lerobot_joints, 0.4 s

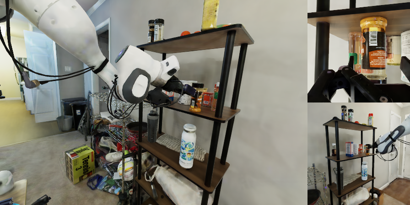R joints -7 7 -7 -125 -3 201 5, 728 -158 86, 89 -20 -41, 22 98 -1, 74. Camera 217 -462 167, 67 71 -22, 73 -68 4
{"j1.pos": -6.6, "j2.pos": 7.5, "j3.pos": -6.7, "j4.pos": -125.1, "j5.pos": -3.3, "j6.pos": 200.6, "j7.pos": 4.8, "grip.pos": 84}

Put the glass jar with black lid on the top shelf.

{"j1.pos": -8.2, "j2.pos": 14.1, "j3.pos": -5.4, "j4.pos": -115.8, "j5.pos": -4.2, "j6.pos": 198.1, "j7.pos": 6.6, "grip.pos": 84}
